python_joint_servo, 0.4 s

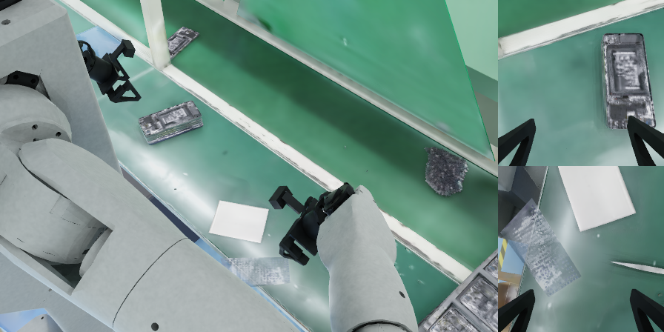R joints -37 -77 70 113 -11 -12 55, 377 -279 97, -10 43 -90, 98 20 -1, 89. L joints -2 87 -41 -126 80 17 -24, 412 331 120, 58 -20 -79, -33 -94 0, 89. Camera -64 -564 997, 45 43 -78, 69 -72 0
right.servo_j([-0.638, -1.342, 1.217, 1.973, -0.199, -0.202, 0.968])
right.gripper.move(0.089)
left.servo_j([-0.033, 1.514, -0.713, -2.191, 1.401, 0.289, -0.412])
left.gripper.move(0.089)

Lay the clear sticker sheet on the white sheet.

right.servo_j([-0.638, -1.317, 1.233, 2.025, -0.023, -0.036, 1.106])
right.gripper.move(0.090)
left.servo_j([-0.031, 1.546, -0.705, -2.208, 1.434, 0.290, -0.401])
left.gripper.move(0.090)
